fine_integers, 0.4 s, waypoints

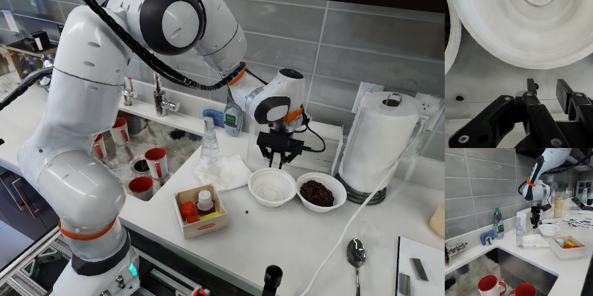R 552 -223 46, 1 1 -100, -18 98 1, 29. Camera -196 -444 733, 67 39 -63, 50 -86 0
55175,-22330,4604,-2898,31211,178,2945

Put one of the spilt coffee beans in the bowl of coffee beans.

56347,-22945,1545,-2629,31303,-82,2973
